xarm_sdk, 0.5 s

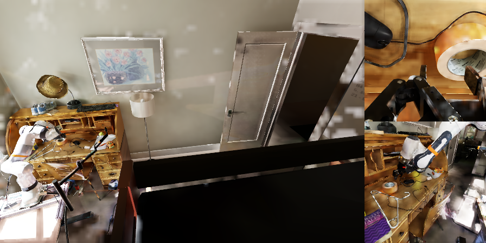R 769 -115 109, 44 -10 -89, 21 98 -1, 52. Camera -1436 -919 1466, 79 -31 -53, -37 -93 0
arm.set_servo_cartesian([769.4, -114.7, 108.5, -179.6, 27.0, 168.0])
arm.set_gripper_position(520)

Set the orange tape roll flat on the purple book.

arm.set_servo_cartesian([803.1, -113.9, 58.6, -180.1, 27.9, 167.6])
